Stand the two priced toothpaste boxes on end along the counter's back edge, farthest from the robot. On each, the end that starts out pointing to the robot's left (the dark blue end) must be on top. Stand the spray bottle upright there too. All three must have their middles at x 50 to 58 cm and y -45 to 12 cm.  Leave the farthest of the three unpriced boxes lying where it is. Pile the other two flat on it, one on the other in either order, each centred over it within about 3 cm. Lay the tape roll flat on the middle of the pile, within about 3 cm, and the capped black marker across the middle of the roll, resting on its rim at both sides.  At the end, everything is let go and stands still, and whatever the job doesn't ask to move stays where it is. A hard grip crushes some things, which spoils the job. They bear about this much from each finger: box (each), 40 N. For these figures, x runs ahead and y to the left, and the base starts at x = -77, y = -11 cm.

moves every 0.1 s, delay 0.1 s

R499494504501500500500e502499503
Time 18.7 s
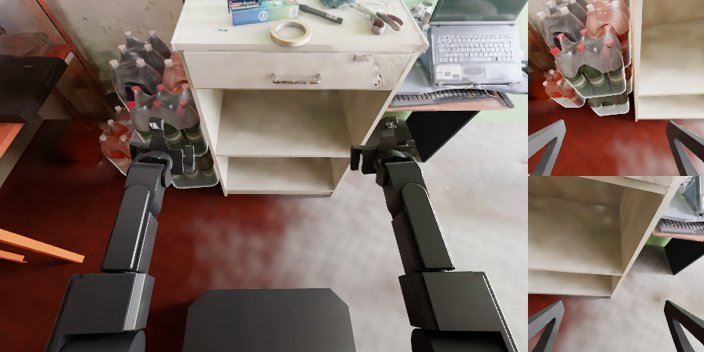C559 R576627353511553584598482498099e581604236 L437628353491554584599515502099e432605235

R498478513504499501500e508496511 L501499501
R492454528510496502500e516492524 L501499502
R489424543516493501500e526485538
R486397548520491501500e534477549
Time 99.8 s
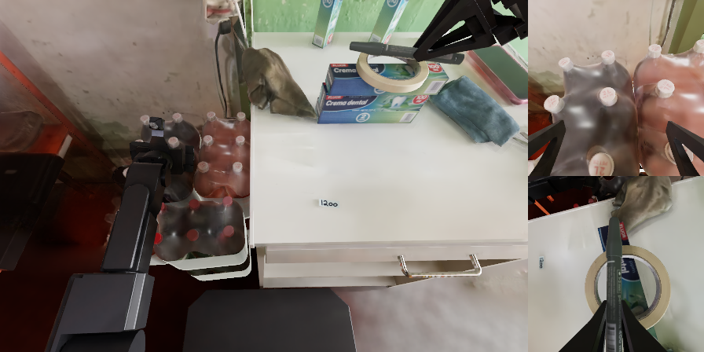C560 R555554332442581508522506597013e634500273 L439632352491553584599515502099e434608234

R501510510502501500500
R501507507
R501504505
R501501505
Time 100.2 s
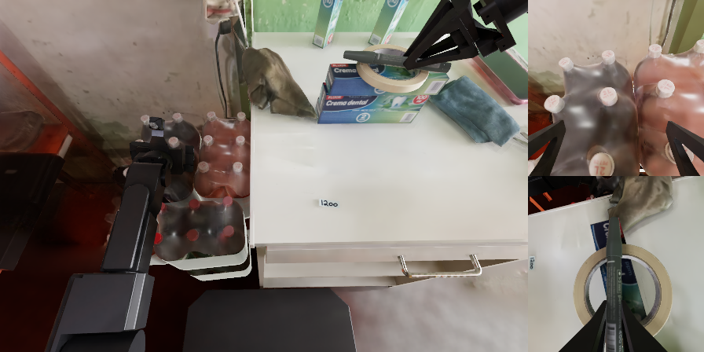C560 R555557333442581509522505597013e633501274 L439632352491553584599515502099e434608234

R502500505
R502500505
R502500505
R502500505
R501500504
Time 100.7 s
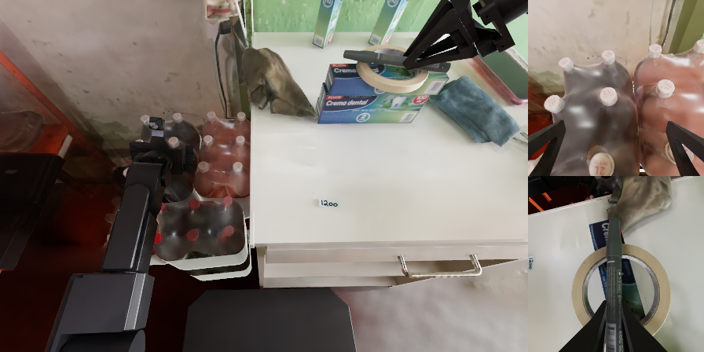C560 R556557334442581510523505597013e633501275 L439632352491553584599515502099e434608234

R500500502
hold
hold
hold
R500499500500500500527
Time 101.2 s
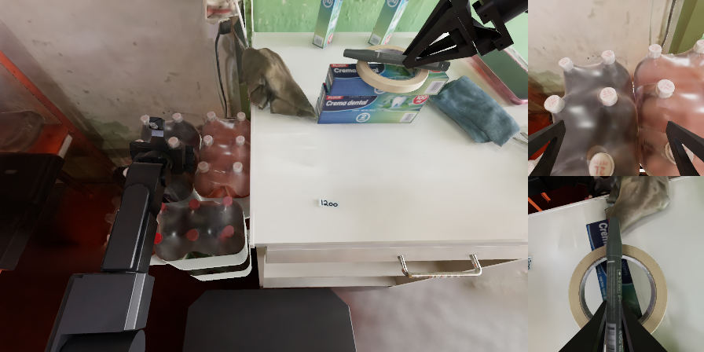C560 R556557334442581510523505597013e633501275 L439632352491553584599515502099e434608234

R500499500500500500527
R500499500500500500519
hold
hold
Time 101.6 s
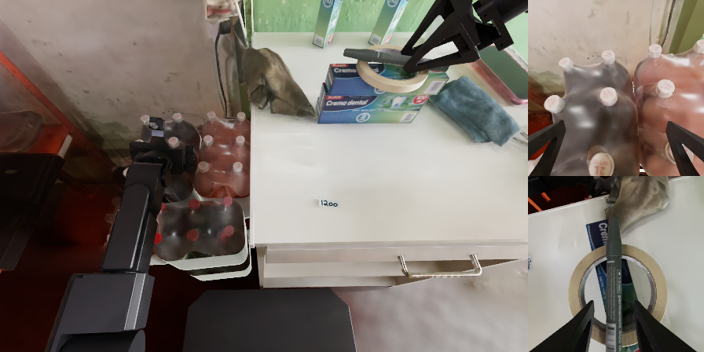C560 R556557334442581510523504597039e633501275 L439632352491553584599515502099e434608234

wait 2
R507478498502502501500
R515457496504503501500
R523452485505502502500
R530460475503501502500
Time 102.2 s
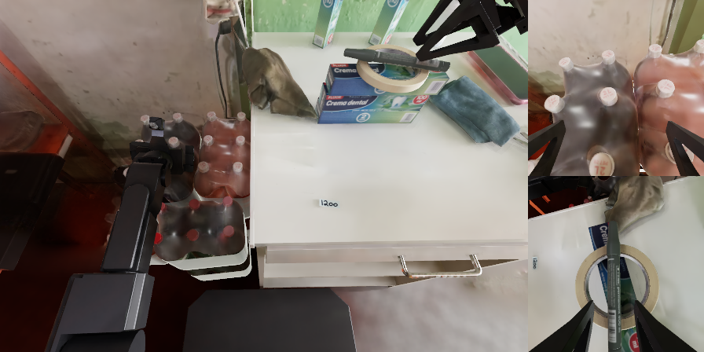C560 R559549334443581512525503597039e634500271 L439632352491553584599515502099e434608234

R526480470499499500500
R520486475
R512491480499498500500
R509494484499498500500
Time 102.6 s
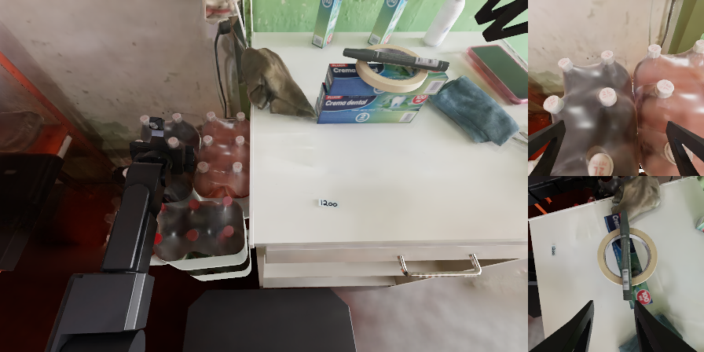C560 R569540326442581512525504597039e640499260 L439632352491553584599515502099e434608234

R503497490
R501497493
R500498494
R500497494
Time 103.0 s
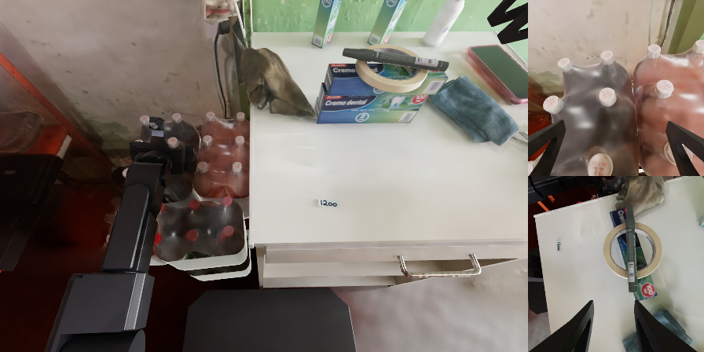C560 R570540324442581511524504597039e641499257 L439632352491553584599515502099e434608234

R500497494
R500497494
R500498496
R500499498
hold
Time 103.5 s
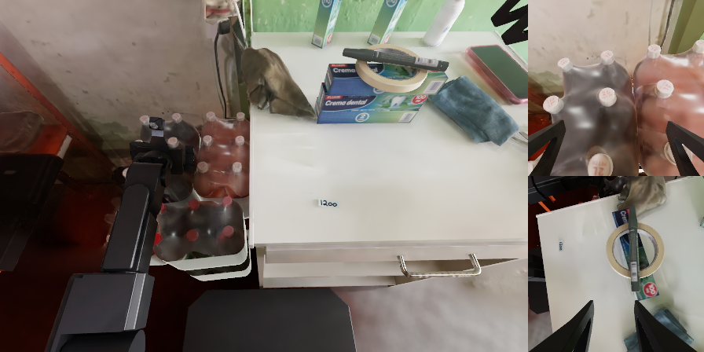C560 R570539323442581511524504597039e641499257 L439632352491553584599515502099e434608234

hold
hold
hold
hold
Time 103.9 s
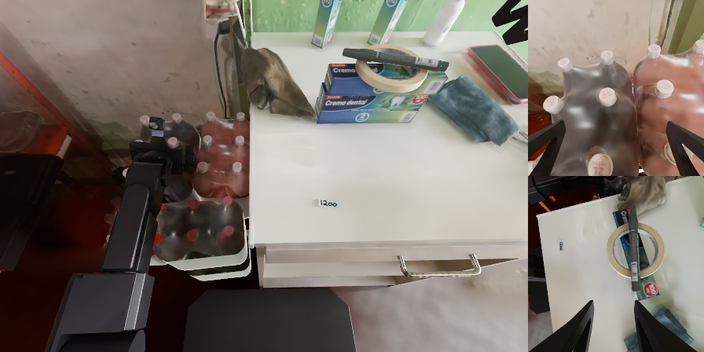C560 R570539323442581511524504597039e641499256 L439632352491553584599515502099e434608234

hold
hold
hold
hold
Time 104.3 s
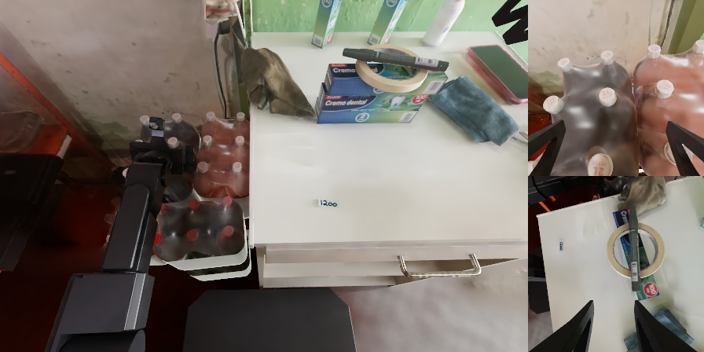C560 R570539322442581511524504597039e641499256 L439632352491553584599515502099e434608234

hold
hold
hold
hold
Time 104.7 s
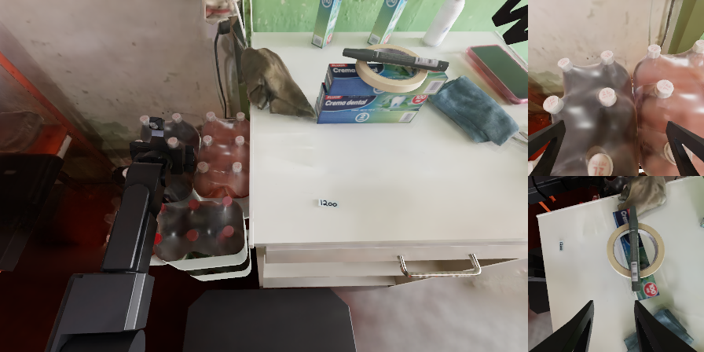C560 R570539322442581511524504597039e641499256 L439632352491553584599515502099e434608234

done
